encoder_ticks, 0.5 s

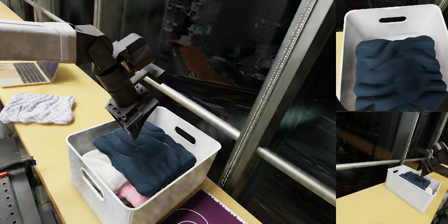R joints -2 135 136 -55 -4 -6, 559 -9 213, 58 6 -81, 10 -99 0, 57. Camera 310 -412 551, 59 64 -48, 79 -57 21
2029,3588,3591,1426,1999,1977,57

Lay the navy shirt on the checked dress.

2038,3734,3658,1520,1969,1944,59
